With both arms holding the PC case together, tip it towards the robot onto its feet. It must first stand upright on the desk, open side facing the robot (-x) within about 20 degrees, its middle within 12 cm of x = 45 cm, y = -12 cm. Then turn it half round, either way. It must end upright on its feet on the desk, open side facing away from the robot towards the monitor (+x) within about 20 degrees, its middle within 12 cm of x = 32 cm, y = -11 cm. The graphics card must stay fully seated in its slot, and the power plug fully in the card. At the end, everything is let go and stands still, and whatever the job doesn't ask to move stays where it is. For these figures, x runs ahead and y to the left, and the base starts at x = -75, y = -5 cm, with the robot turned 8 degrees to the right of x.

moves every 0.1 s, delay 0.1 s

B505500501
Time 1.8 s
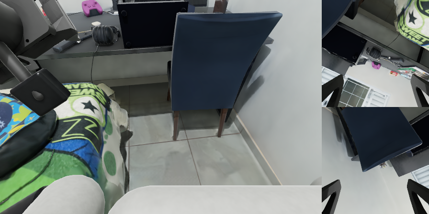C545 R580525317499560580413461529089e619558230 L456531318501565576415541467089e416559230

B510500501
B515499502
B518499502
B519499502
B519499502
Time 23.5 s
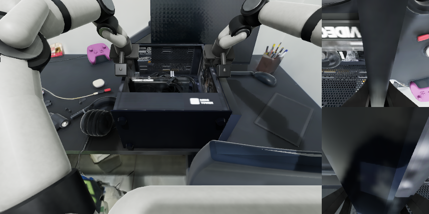C545 R559592398500593536400500500052e590533307 L473591397500594533400500501012e453527306

R501497502 L498494502
R501497502 L498494502
R501497502 L498495502
R501497502 L498495502
R501497502 L498495502
R501497502 L498495502
R501498502 L498495502
R501498502 L498496502
R501498502 L498496502
R501498501 L499496501
R501499501 L499497501
R501499501 L498497501
L498497501
L499497501
L498497501
L498497501
L498498501
L498497501
L499497501
L498497501
R501498500 L498496501
R501497500 L499496500
R502494499 L499493500
R502493498e499480499 L499491499
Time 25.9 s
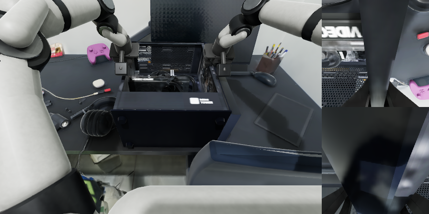C545 R559591398500593536400500500052e590532307 L473590398500594534400499500012e453527306

R503490497e499476498 L499489497
R502488497 L499489496e499485497
R502487497 L498488495e500484496
R503486496 L500488496
R505486496e500483497 L501489495
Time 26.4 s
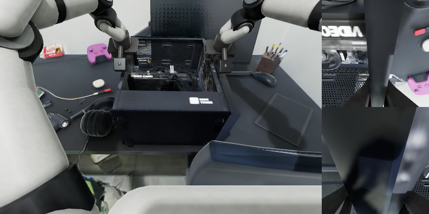C545 R558587398499593536400498500052e590526306 L473585397499594535400499500013e452523304

R505487495e499483497 L501491494
R503487496 L500492493
R503487497 L500492494
R500500500500500500490 L500500500500500500490
R500500500 L500500500 B500500500
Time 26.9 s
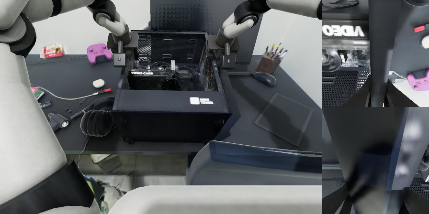C545 R559582396499593536400499500052e591522305 L474580397499593536400500500013e452520304

R501502500 L501508501
R501502499 L500513502
R501502499 L500512502
R501503499 L500511500
R501503498 L500510499
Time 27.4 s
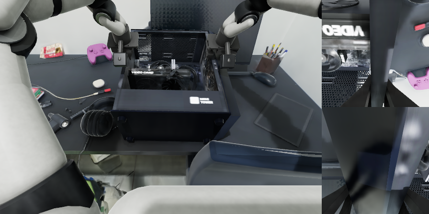C545 R559582397499593537400499501052e591522305 L474580398500593537400500500013e452520304

R501502498 L499510499
R501502498 L500510499
R501502498 L500509498
R501500498 L500508498
R501499498 L500506498
R502496498 L501505497
R502494497 L501503497
R502491497 L501501496
R503489497 L501499496
R503487497500499499490 L501497496
R503484498e499487497 L501497495499501500490
R503483497e498487497 L500496495
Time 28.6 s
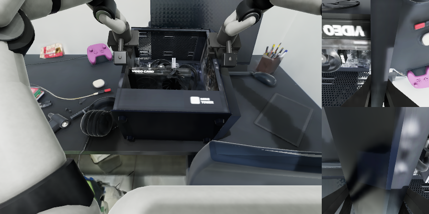C545 R560580396499593537400499501052e591520304 L475578397500593538400500500013e452519303

R501483497 L500497494
R502486497500499498490 L500498493
R502486496 L500498493
R503485496 L501498493
R504485497 L501497494
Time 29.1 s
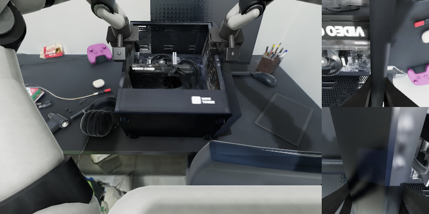C545 R561575396500593537400500501052e591517303 L475574396500592538400500500013e451517302

R504485497 L501498494
R503484497501498499490 L501498493
R503484496 L501498493
R503484496 L501498493499501501490
R503484496 L500498494
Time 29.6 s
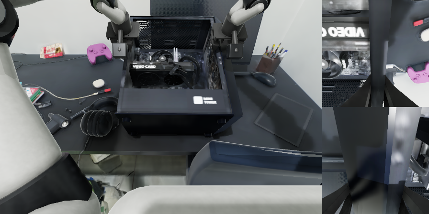C545 R562572395500593538400500501052e592516302 L476571395500592538400500501012e451515301

R502483496501499499490 L501498494500500500490
R503482495 L502497493
R503481496502499499490e508497494 L501496493
R503481496503498499490e509497494 L501495494500500500490
R504481496503498500490 L502495493501500501490e490501494
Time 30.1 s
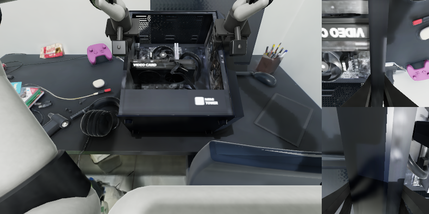C545 R562569394501592539400501500052e593515301 L477567393500592540400500500012e449513299

R500500500500500500490 L500500500500500500490
R500500500 L500500500500500500490
R497504503 L498508502
R498504501 L498511503
R499503501 L498514505
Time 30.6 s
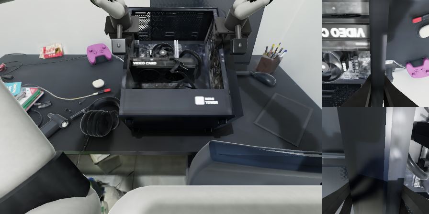C545 R562568395501592540400501500052e594515301 L477566393500591541400500499012e447514298

R500503500 L497516506
R501503499 L498514504
R501503498 L498513502
R500502498 L497513500
R500502498 L497513500
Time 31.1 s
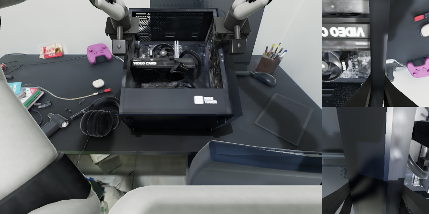C545 R562568395501592540400501501052e593515301 L477567395500591542400500500012e448515299

R501502497500499500490 L497511500
R501501497 L498510500
R501498497 L498508499
R502496496500498500490 L499506498500499501490
R502493496501498500490 L500503497
R503491495502498500490 L500501496
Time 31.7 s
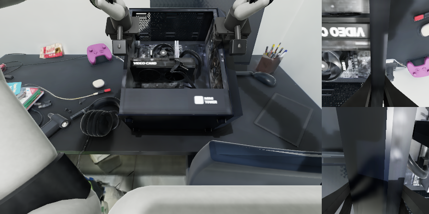C545 R563567395501591542400500501052e595515300 L477567394500590543400500500012e447515298

R502489495502498500490 L500499496501499501490
R502487495503497500490 L499498496
R501486495503497499490 L499498496502499501490
R501485495504498499490 L498496497503499501490
R499486495504498499490 L497498497503499501490
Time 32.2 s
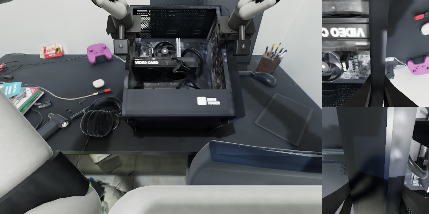C545 R564566393500589545400500500052e599516297 L479564392500589545400500500012e444514296

R499487495504498499490 L496499498503499501490
R499490496505498499490 L497502498504499502490
R499493495506498499490 L496504498505499502490
R498499494507498499490 L496510497506499502490
R498506493507498499490 L496516496506499501490
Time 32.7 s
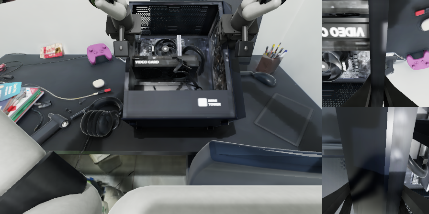C545 R564563392499585553400500499052e605517293 L479562391500585553400500500012e439515291

R498512492507498499490 L496522494506499501490
R498517490506498499490e516506487 L496528492505499501490
R498521487504498499490e515504486 L496531489504500502490e484512488
R497523484503497499490 L496535486502500502490e485511489
R498524481501497499490 L498534483501501502490
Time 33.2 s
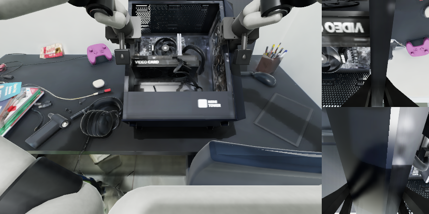C545 R564562391500573568400500500052e613520286 L479561390499574567400501498013e431519285

R498522481501498499490 L498536482500500502490
R497521477500498499490 L498534478499500502490
R497521474500498499490e514507483 L498533475499500502490
R498519471500497499490e514506481 L498532472498501502490e485512483
R498517470500497499490 L498532470498500502490e486512482
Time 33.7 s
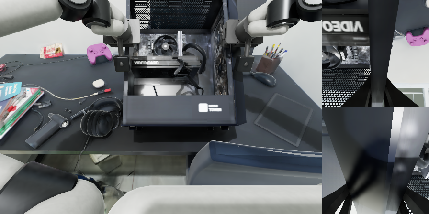C545 R564559385499564577400499500053e619524278 L479558384500564577400501499013e425524277

R498516468499498499490 L498531468498500503490
R498515468499498498490 L498529469498500503490
R498519476497498498490 L498532477495500503490
R498518480497498498490 L498531480495500502490
R498516480498498498490 L498530480495500503490
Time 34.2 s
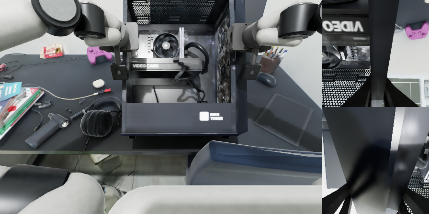C545 R564557376498559581400499499053e624529270 L479556375500559581400501499013e420528269

R498516479498499498490 L498529479496500503490
R498517485496499498490 L498530485495500503490
R498517487496499498490 L498530487494499503490
R498516487496499498490 L498529486494499503490
R499515485497499498490 L498529485494500503490
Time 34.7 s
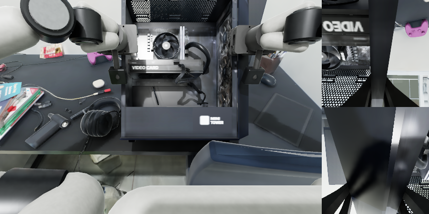C545 R564556371498556583400499499053e626532266 L479555371500556583400501499013e418531265

R499515486497499498490 L498528485495500502490
R499515489496499498490 L498529488494500502490
R499514490496499498490 L498529489494499503490
R499514489496499498490 L499528489494499503490
R499515490496499498490 L498528489494499503490
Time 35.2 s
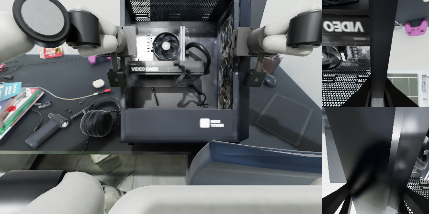C545 R564555368498555584400499499053e627534264 L479555368500554584400501499013e417533263

R499516492496499498490 L498529492494500502490
R499516494496499498490 L499529493494500502490
R499515494496499498490 L499529493493500503490
R499515494496499498490 L499529494493500503490
R499515494496499498490 L499529494493500503490
R499515494496499498490 L499529493494500503490
R499515494496499498490 L499528493494500503490e500508501
R499515494496499498490 L498529494493500503490
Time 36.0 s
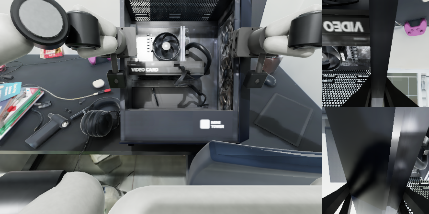C545 R564555368498555584400499498053e627534263 L479555367500554584400501499013e417534263

R499515495496499498490 L499529494493500502490
R499515495496499498490 L499529495493500502490
R499515495496499498490 L499529495493499502490
R499515495496499498490 L499529495493499502490
R500500500500500500490 L500500500500500500490
hold
R500503499 L500503500
